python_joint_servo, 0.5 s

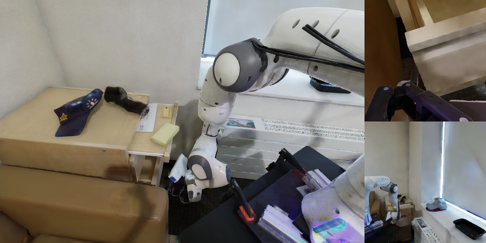R joints 4 90 7 -93 146 128 0, 482 212 -289, 58 56 -59, 59 -79 -17, 89. Camera 61 409 485, 63 -45 -63, -53 -84 6
arm.servo_j([0.066, 1.576, 0.129, -1.627, 2.542, 2.239, -0.001])
arm.gripper.move(0.089)

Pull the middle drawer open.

arm.servo_j([0.028, 1.465, 0.080, -1.713, 2.600, 2.448, -0.019])
